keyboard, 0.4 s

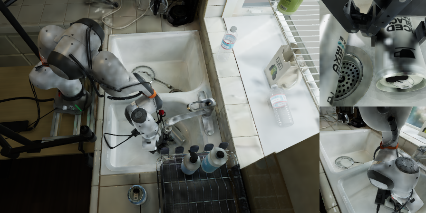R 15 1098 304, 30 94 -13, -74 15 -65, 56. Camera 931, 0 89 45, 100 0 0

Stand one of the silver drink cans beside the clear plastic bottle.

> a37 r71 w5 i6 e7 l2
